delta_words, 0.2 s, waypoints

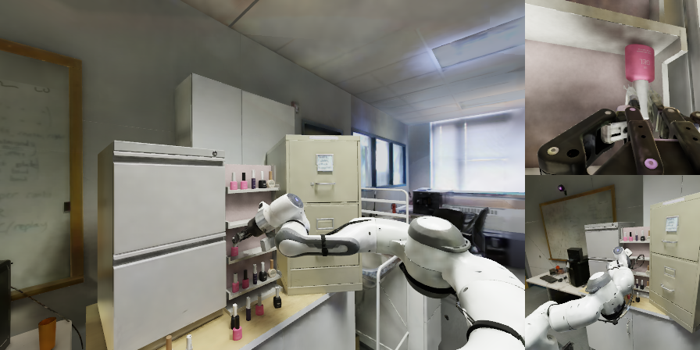R -122 283 919, -68 56 47, -57 0 -82, 16. Camera 573, 0 -1 100, 100 1 0

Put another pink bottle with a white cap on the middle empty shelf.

R down 4 near 1 tipaway 0 close 16
